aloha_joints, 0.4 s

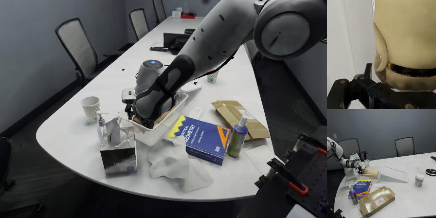R joints 23 71 -6 -75 10 163 -92, 732 234 34, 29 7 -96, -93 -22 -29, 88. Camera 142 573 606, 63 -53 -57, -63 -77 2
[0.396, 1.244, -0.106, -1.316, 0.167, 2.845, -1.609, 1.00]

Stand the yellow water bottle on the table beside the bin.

[0.399, 1.249, -0.107, -1.320, 0.163, 2.862, -1.602, 1.00]
